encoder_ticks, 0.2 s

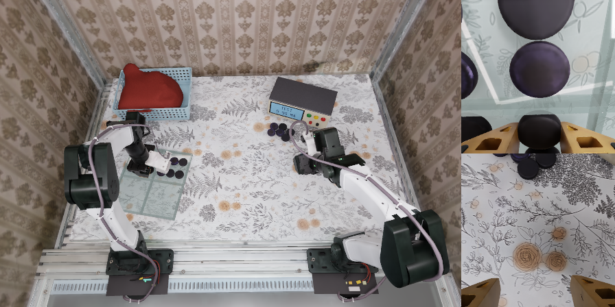R joints 14 70 40 -25 -1 -1, 298 -226 90, 54 14 -83, 26 -96 0, 50. L joints 1 105 65 -50 0 104, 314 320 15, -1 0 -100, -98 19 1, 28. Camera -156 -6 944, 49 3 -87, 0 -100 -4
2212,2846,2501,1760,2038,2040,50,2065,3246,2789,1481,2048,3229,28

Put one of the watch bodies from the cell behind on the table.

2212,2846,2501,1760,2038,2040,50,2064,3229,2818,1430,2047,3229,18
